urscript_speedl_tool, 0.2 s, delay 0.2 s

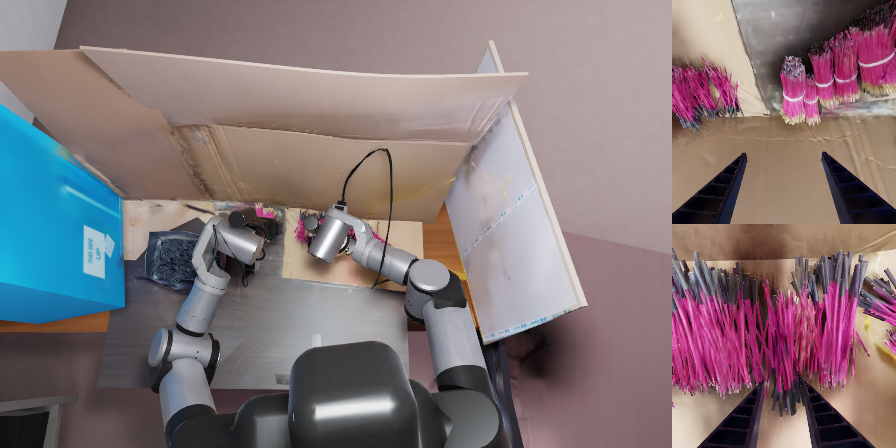R -5 1240 340, 4 97 23, 98 0 -18, 36. L -209 1131 383, 6 91 41, -99 1 13, 70. Camera 1261, -1 95 32, 100 1 0

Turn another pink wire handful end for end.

speedl(in_tool([0.000, -0.002, 0.000, 0.01, -0.01, 0.00]), a=5) # right
rq_move(213) # right
speedl(in_tool([0.000, 0.000, 0.000, 0.00, 0.00, 0.00]), a=5) # left
rq_move(83) # left
